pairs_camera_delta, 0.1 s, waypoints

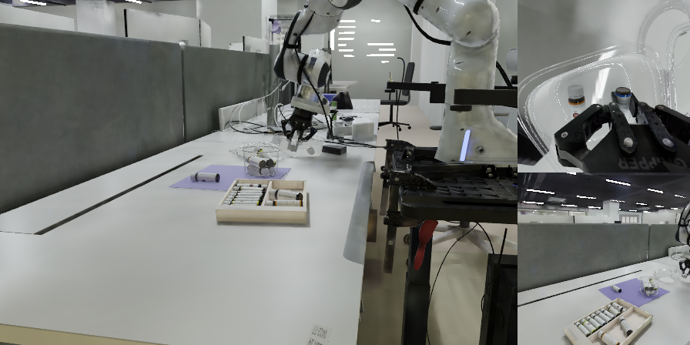R 120 -90 1857, -27 94 18, -96 -27 -6, 23. Camera 306, 0 -98 -20

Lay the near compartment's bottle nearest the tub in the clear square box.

position x=+0 y=+0 z=+2 rotation rx=+0.4 ry=-0.3 rz=-0.4 grip=-23
